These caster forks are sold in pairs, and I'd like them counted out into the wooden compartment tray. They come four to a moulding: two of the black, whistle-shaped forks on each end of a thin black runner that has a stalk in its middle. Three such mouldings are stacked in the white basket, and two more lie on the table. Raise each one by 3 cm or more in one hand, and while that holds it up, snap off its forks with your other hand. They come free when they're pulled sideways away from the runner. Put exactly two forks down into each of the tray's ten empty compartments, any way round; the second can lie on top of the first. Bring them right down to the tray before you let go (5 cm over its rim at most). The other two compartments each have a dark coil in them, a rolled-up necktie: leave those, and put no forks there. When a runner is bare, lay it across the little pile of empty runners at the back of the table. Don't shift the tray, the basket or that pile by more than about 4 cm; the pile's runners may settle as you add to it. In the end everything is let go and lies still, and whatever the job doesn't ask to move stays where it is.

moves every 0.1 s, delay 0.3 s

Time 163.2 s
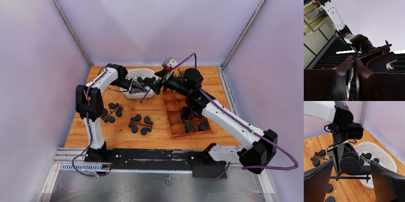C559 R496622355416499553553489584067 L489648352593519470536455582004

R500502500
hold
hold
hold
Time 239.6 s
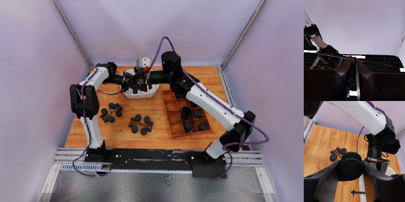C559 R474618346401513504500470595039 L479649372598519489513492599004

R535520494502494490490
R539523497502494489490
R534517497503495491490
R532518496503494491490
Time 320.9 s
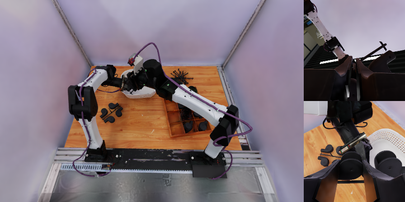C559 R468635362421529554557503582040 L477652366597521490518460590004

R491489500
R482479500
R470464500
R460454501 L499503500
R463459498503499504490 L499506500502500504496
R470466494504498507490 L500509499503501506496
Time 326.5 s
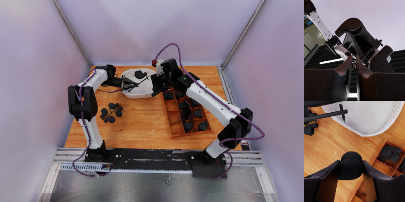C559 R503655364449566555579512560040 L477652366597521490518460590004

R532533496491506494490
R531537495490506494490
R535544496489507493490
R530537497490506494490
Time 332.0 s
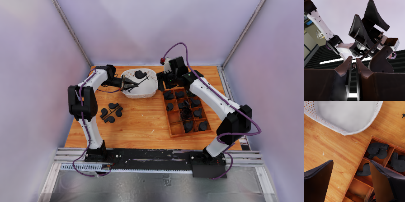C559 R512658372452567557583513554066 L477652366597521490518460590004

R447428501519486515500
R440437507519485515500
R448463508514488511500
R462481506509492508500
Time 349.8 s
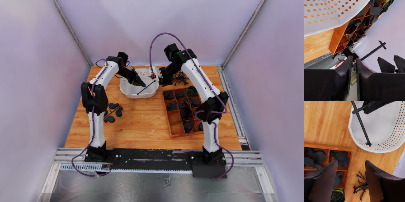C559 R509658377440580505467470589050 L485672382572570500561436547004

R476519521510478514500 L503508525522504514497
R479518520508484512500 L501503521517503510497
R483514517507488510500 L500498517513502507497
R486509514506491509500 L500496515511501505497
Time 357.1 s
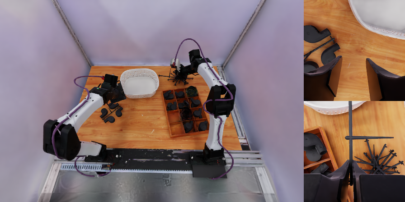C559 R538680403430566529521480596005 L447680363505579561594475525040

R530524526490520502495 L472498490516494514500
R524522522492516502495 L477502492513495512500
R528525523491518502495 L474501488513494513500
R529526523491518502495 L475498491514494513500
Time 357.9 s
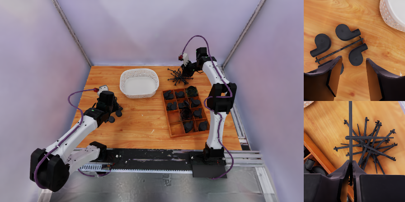C559 R552684413440569542553495585005 L432683350483563576595490530040

R509534510497505500495 L488500498506496507500
R509536509497504500495 L491500499505497506500
R509536507497503500495 L492500499505497506500
R509534507497503500495 L493501499504498505500
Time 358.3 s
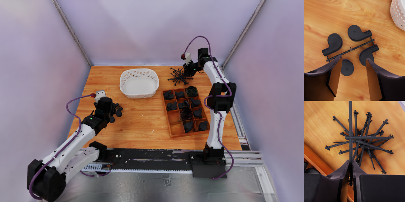C559 R556687415444569545561498579005 L427683347475555580594494533040

R509533506497503500495 L493500499504498505500
R509532506497503500495 L493500500504498505500
R508532506497502500495 L494501501504498504500
R507530505 L496501502503499504500
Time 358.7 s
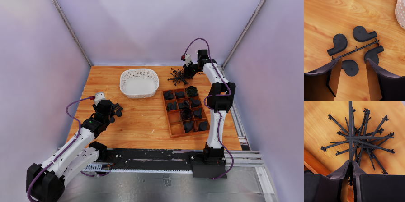C559 R556690416445570546563499578005 L425683345472552581594497535040

R507528504 L498500503502499503500
R506525503 L500499504
R506523503 L500500504
R506523503 L500500504
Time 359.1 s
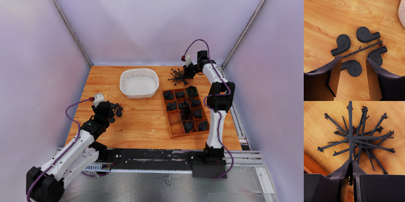C559 R557693417446570546564499577005 L424683344470549582593498536040

R506523503 L500501503
R506522502 L500501502
R504515501
R501505501
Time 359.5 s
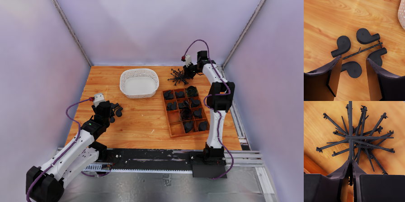C559 R557694417446570546565500576005 L424683345469548582593499536040

R499497501
R498494501
R498495501
R498495500
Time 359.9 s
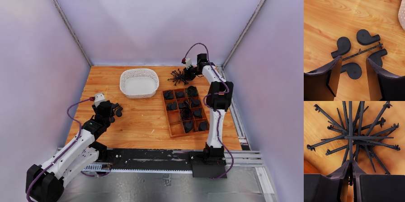C559 R559700417446572544566502575005 L424683345468547582593499536040

R498495500
R498496500
R498496500
R498496500
R498496500
R498496500
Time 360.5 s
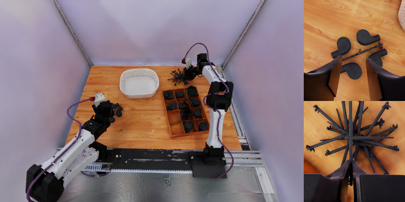C559 R559700418446571545565502576005 L424683345468547582593499536040

R499496500
R499496500
R500496500
R500496500
R500496500
R499496500
R499501500 L500509508500500500493
R500506500 L499517516501500500493
R500506500501500501515 L500526525502500500495
R500506500501500501515 L500529533504501499500
R499504500501500500514 L503515531507501498500
L505513529510502496500
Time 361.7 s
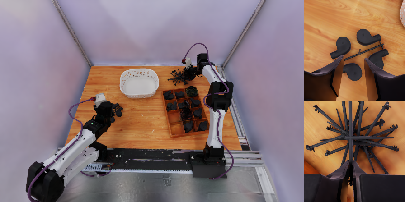C559 R559700418446571545565501576005 L423687346467548581593501537034

L507511527513502495500
L505512522511502496500
R501484500 L503505516509501496500
R501467500 L505489517511501495500
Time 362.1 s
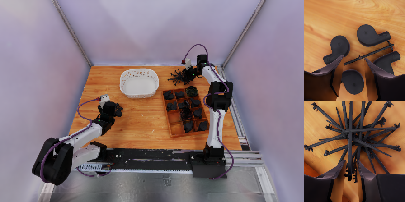C559 R559702417446571545565501576019 L423699351466551579593506537033

R501467500 L505482518511501495500
R507457495 L503486513508501496500
R512457487 L502490509505500497500
R516459482 L501491508504500498500
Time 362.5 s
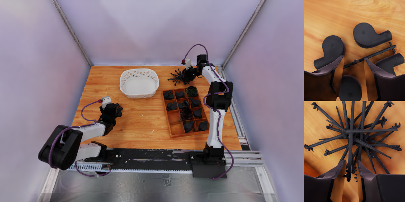C559 R559700418446571545565501576019 L423704353467549580593504536033

R515466486 L501493506504500498500
R517472486 L501493506503500498500
R516480485 L501494505
R514484483 L501496503
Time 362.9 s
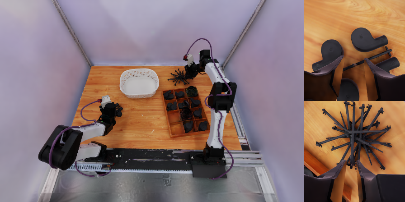C559 R561690416446571546565500576019 L423703354468547582593501536033

R514485484 L502496502
R512488485 L501496502
R510493485497499501500 L501497502
R508497486496499501500 L501498502
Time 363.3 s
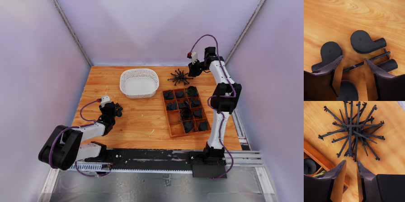C559 R565683414447570547565498576019 L423702355468546583593500536033

R508498486495500501500
R508497486496500501500
R508496487496500501500 L500502499
R506495489497500501500 L500503498
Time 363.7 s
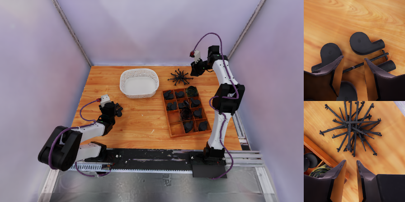C559 R568680412447570548565498576019 L423701356468545583593499536033

R504497491497500501500 L500503498
R503499492497500501500 L500503498
R502499492497500501500 L500503498
R502499493497500501500 L500502498
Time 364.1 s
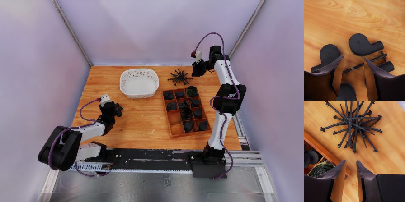C559 R569679410447570547565499576019 L424701356469545584593498536033

R502499494 L500502499
R502499496 L499502499
R501498498
R501497500
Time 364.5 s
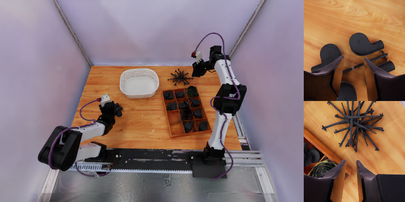C559 R570679409446571546565500576019 L424701356468546583593499536033

R500497501
R500498502
R500498502
R500498502
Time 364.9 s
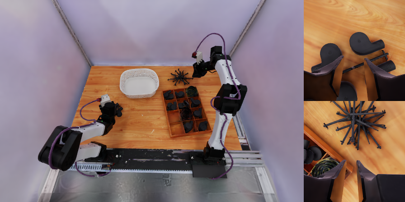C559 R570679408446571544565502576019 L423702356468546583593499536033

R500499502
R500499502
R500499502
R500499502
R500499502
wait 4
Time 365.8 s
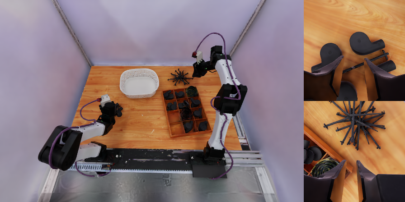C559 R570679408446571545565501576019 L423702356468546583593499536033

hold
L500499500501500500466
L500500500501500500466
L500500500501500500478
hold
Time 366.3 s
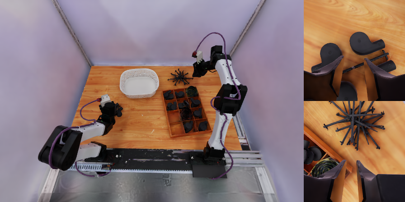C559 R570678408446571545565501576019 L423702356468546583593499536028

hold
hold
hold
hold
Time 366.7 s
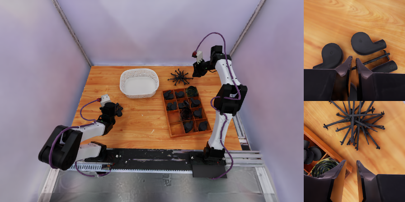C559 R570678408446571545565501576019 L423702356468546583593500536003

R494501495501499501535 L500485499
R489500491501498502535 L500470499
R487500488501498502525 L500466500
R484497487502497503500 L502456503499500499497
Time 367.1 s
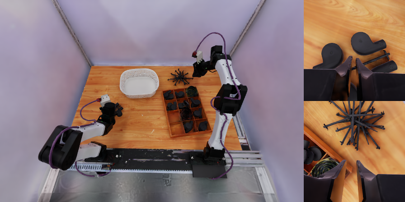C559 R570678408446571545565501576024 L423702356468545583593499536003

R483495488502497503500 L502457501496500499497
R480496487502496503500 L502457497493500499497
R482498490502497503500 L501468495494500499497
R478499486501496504500 L507474494490500492497
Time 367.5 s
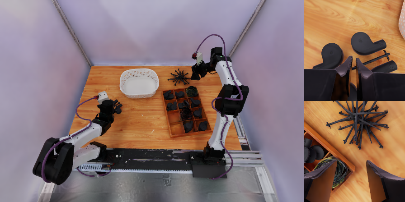C559 R569679405445570545564501576054 L424691357469542585593497536003

R474499482502495504500 L513480492486500485497
R469498477502495505500 L519481493483499478497
R465496475502494505500 L521483494483498474497
R464494476503494506500 L521494491480498473497
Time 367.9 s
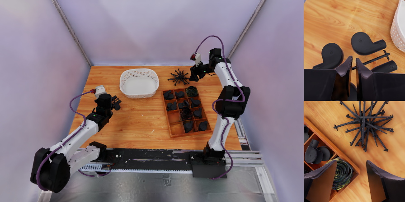C559 R565678402442568545562501578054 L425680357469546583593495537003

R465495477503494506500 L522502488479499473497
R466498475503494506500 L524502487479499472497
R467500475502495506500 L526499488481498471497
R467499475502495506500 L527496489482498470497
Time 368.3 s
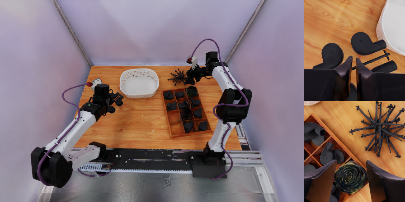C559 R556677395438565543557500582054 L430673359479560577590481540003

R467498476502495506500 L527495490482498470497
R467498476502494506500 L527494490482498470497
R467500475502494506500 L528494491482498470497
R467501475502494506500 L529493491483498469497
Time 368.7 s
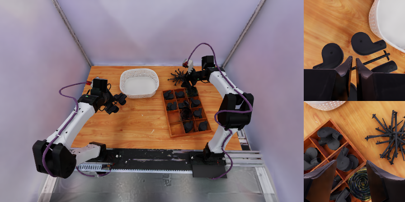C559 R548676388433561541552500585054 L435674358493575566582467546003

R467501474501495506500 L530492490483498469497
R467501474501495506500 L530491490483498469497
R468500475501495506500 L530490491483498469497
R468501475501495506500 L530489492483498468497
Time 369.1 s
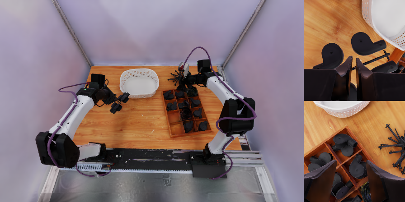C559 R539674381428557539547499588054 L441675358510583554571456554003

R469501475501495506500 L530489492483498468497
R469502474501495506500 L530487492483498467497
R469502474501495506500 L531485492483498467497
R469502474501495506500 L531483493483498467497
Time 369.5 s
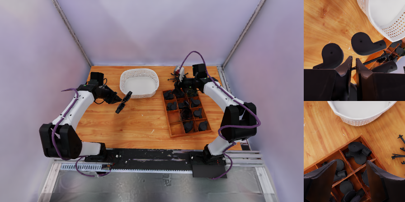C559 R530673374423553536542499591054 L447676358529585543558448563003

R469502475501495506500 L531482494483498467497
R470502475501495505500 L530482495484498466497
R470502475501495505500 L529481496484497466497
R470502475501496505500 L529482496484497466497
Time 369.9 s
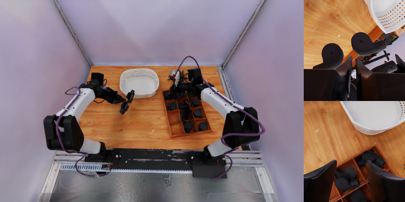C559 R521672367419548533536498593054 L453678357548582532543446573003

R471503475501496505500 L528485494483498465497
R472504476501497505500 L528486493482498465497
R473504477501497504500 L527485493481498465497
R475504480501498504500 L526483494483498466497
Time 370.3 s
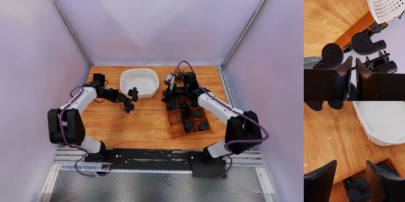C559 R511671359414543528529497596054 L460677358565571526527446580003

R478504483501499503500 L524481495485499468497
R482505487501501502500 L521481495487500471497
R489506493 L516480495490502477497
R492507494500502501500 L514480494491503480497
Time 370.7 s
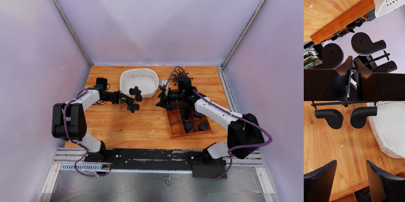C559 R502670351410538522523496597054 L465678358580557521510453588003

R494507495 L512481493491503482497
R494509494500502500500 L512484491491503482497
R492508493 L511486490490503483497
R493508493500502500500 L511487491490504484497
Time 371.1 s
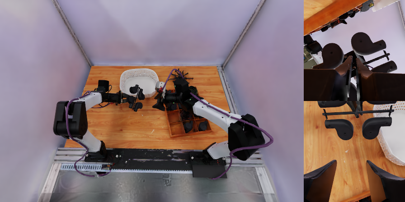C559 R498669348409536521521495598054 L469677359587546521501457590003

R493508494500502500500 L510486492491504484497
R495509494 L509486491492504485497
R497509496 L507487490492504487497
R499509498 L505487490494505489497
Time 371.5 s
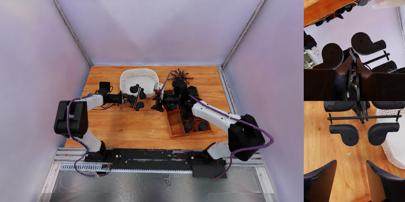C559 R496669346408534520519494598054 L471677359590539520496461592003

R500509499 L504487491495505490497
R501510499 L504489490495506491497
R501510499 L504490489494506492497
R501510499 L503492489494505493497
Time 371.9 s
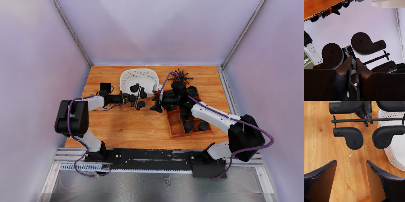C559 R494669345408534520519494598054 L472676360591535521493463593003

R500508499 L502492491496504495497
R500504500 L501494493496503496497
R500502501 L501497495497502498497
L501498497
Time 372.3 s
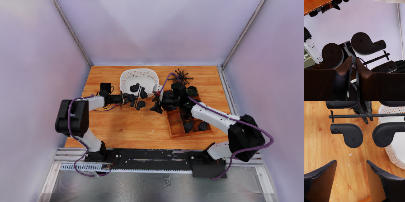C559 R495670345409535521520494598054 L473675359594531518494466594003

L500500499
hold
hold
hold
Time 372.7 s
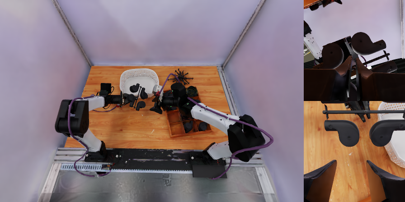C559 R495671345409535522522494597054 L473674357595528514495469595003

hold
hold
R489505500499499501500
R480509501
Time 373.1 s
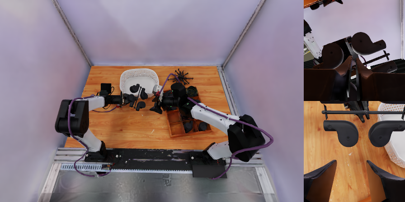C559 R494671345409535522522494597054 L473674357595529514495470595003

R478510501499500501500
R477511504
R480505508
R480500510
R481497511
R482494512501502502500
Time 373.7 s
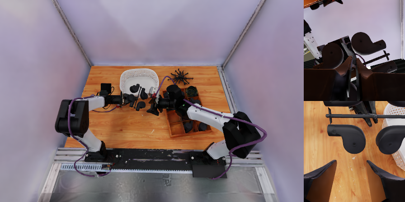C559 R489674343408535520520496598054 L473674357595529514495470595003

R484494511501502502500
R484495510
R484495509
R485495509
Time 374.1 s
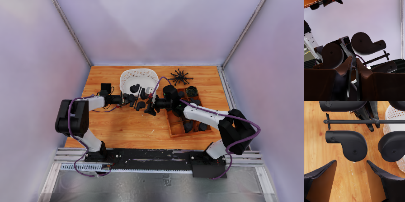C559 R485675344409535521521496598054 L473674357595529514495470595003

R488495509
R491496509
R493496508
R493496507
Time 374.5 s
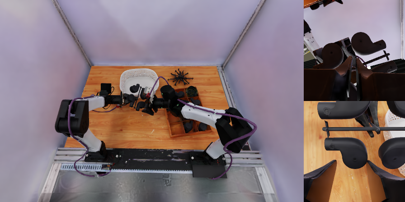C559 R482675345409535521521497598054 L473674357595529514495470595003

R493496507
R493496507
R494497506
R497498503
hold
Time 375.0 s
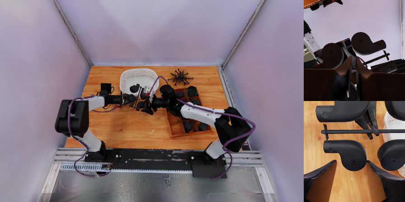C559 R481675346409534522522496597054 L473674357595529514495470595003

hold
hold
R500499500500500500460
R500499500500500500460
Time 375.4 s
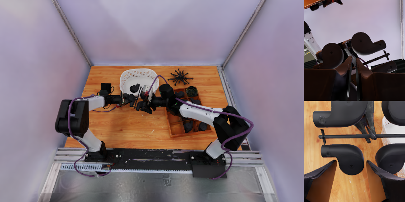C559 R480674347409534522522496597054 L473674357595529514495469595003

R500500500500500500460
R500500500500500500460
R500500500500500500460
R500500500500500500460
